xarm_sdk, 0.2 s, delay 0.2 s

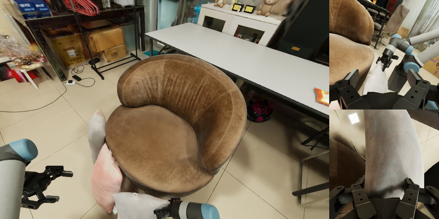R 266 16 360, 17 64 -75, -56 69 46, 59. L 299 388 616, 0 -98 -21, -93 -7 35, 85. Camera 182 62 1195, 67 -6 -74, 0 -100 8
right.set_servo_cartesian([265.7, 15.6, 359.9, 148.4, 28.6, -157.1])
right.set_gripper_position(594)
left.set_servo_cartesian([298.6, 387.9, 616.3, 120.8, -65.6, -28.7])
left.set_gripper_position(849)

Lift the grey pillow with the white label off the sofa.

right.set_servo_cartesian([255.2, 21.7, 384.9, 157.2, 27.7, -150.4])
right.set_gripper_position(210)
